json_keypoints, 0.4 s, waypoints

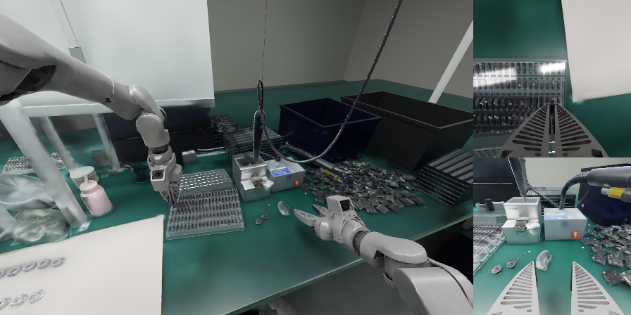R 368 -230 91, 84 22 -50, 26 -97 0, 66. L 410 269 97, 5 1 -100, -15 99 1, 6. Base. Camera -114 24 640, 84 0 -55, 0 -100 0
{"right": {"points": [267.5, -256.2, 151.0, 357.0, -187.8, 91.1, 379.3, -271.2, 91.5]}, "left": {"points": [404.5, 267.6, 216.7, 408.0, 282.1, 96.9, 411.9, 256.3, 96.7]}, "base": [0.0, 0.0, 0.000]}

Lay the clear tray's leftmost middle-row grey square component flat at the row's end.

{"right": {"points": [267.4, -256.1, 151.0, 356.7, -186.8, 91.3, 379.6, -272.2, 91.8]}, "left": {"points": [346.3, 136.0, 244.5, 358.3, 134.1, 124.6, 363.9, 114.5, 127.3]}, "base": [0.0, -0.1, 0.000]}
